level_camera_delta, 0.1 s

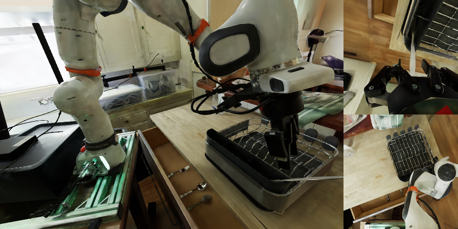R 244 262 247, 19 95 -24, 75 1 66, 57. Camera 497, -5 44 90, 99 11 0

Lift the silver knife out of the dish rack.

R523510495498501496501
